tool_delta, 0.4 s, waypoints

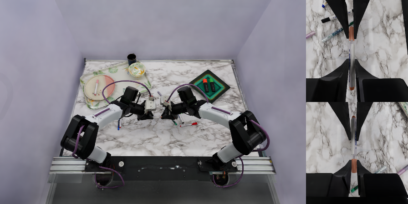R 65 864 405, -86 52 -1, 0 1 100, 11. L 3 863 404, 86 51 1, 1 -1 -100, 13. Camera 966, 1 87 50, 100 -1 0

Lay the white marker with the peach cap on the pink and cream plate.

R502497503501500499489 L502503502499500501487
